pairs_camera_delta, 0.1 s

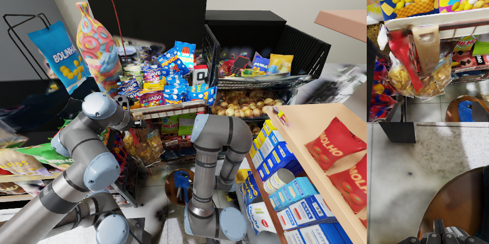R 105 494 1059, -4 81 59, -100 2 -10, 1. L -241 31 694, -3 25 97, 100 -5 4, 88. Camera 1404, -1 -68 -73

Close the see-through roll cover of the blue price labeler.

R: position x=+3 y=-18 z=+16 rotation rx=+0.0 ry=-0.1 rz=+0.0 grip=-1
